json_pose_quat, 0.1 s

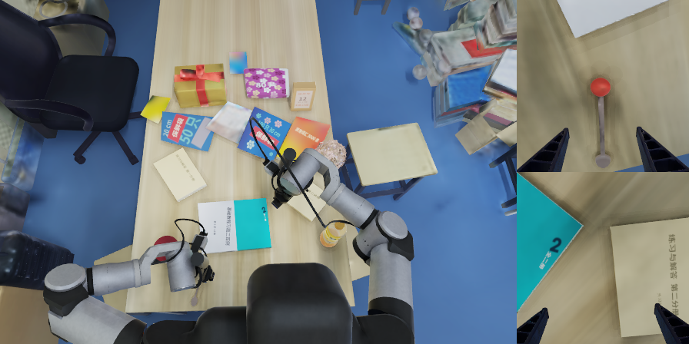R 469 -75 150, 16 14 -98, 70 -72 0, 89. L 223 231 79, 10 -3 -99, -28 -96 1, 58. Camera 63 29 1275, 40 -1 -92, -4 -100 -1
{"right": {"position": [0.469, -0.075, 0.150], "rotation": [0.038, -0.922, -0.373, -0.100], "gripper": 0.089}, "left": {"position": [0.223, 0.231, 0.079], "rotation": [0.010, 0.988, -0.143, 0.050], "gripper": 0.058}}

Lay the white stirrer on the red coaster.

{"right": {"gripper": 0.088}, "left": {"position": [0.230, 0.230, 0.053], "rotation": [0.010, 0.989, -0.139, 0.050], "gripper": 0.046}}
